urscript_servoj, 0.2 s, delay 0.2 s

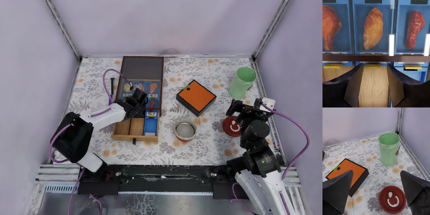R joints 17 18 32 -17 30 7, 226 -318 291, 98 -22 -3, -22 -97 -10, 87. L joints -35 90 50 -20 -17 -29, 304 146 64, 57 -2 -82, -2 -100 1, 44. Camera -174 -3 966, 49 3 -87, 1 -100 -2
servoj([0.3042, 0.3135, 0.5615, -0.2921, 0.5294, 0.1269]) # right
rq_move(0) # right
servoj([-0.6027, 1.5725, 0.8738, -0.3494, -0.2953, -0.5042]) # left
rq_move(127) # left

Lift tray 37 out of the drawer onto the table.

servoj([-0.6035, 1.5728, 0.8517, -0.3461, -0.2963, -0.5046]) # left
